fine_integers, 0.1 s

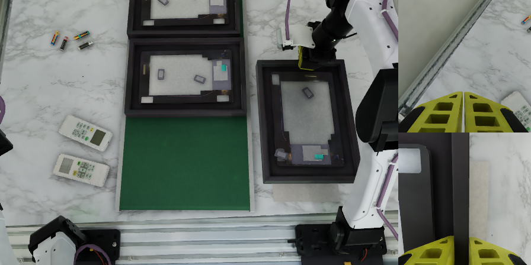R 418 -244 87, -4 26 -96, 100 -2 -5, 11. L 224 445 205, 65 40 -65, 52 -85 0, 0. Camera -1 -2 856, 30 2 -95, -2 -100 -3
41847,-24442,8725,-20871,-20353,-2225,1086,22371,44487,20491,-25634,-7191,-11818,0

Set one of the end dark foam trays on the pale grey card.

42000,-24538,7725,-20924,-20423,-2246,0,22369,44477,20481,-25650,-7196,-11796,0
